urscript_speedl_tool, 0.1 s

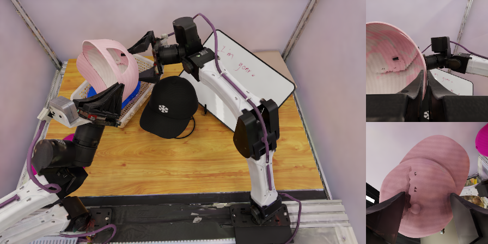R -159 490 466, -99 15 -3, 15 92 -36, 72. L -163 425 334, 36 -49 79, 85 -17 -50, 3. Camera 847, -1 87 49, 100 1 0

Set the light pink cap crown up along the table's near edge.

speedl(in_tool([0.002, 0.005, 0.006, 0.00, 0.00, 0.00]), a=5) # right
rq_move(44) # right
speedl(in_tool([0.000, 0.000, 0.000, 0.00, 0.00, 0.00]), a=5) # left
rq_move(255) # left
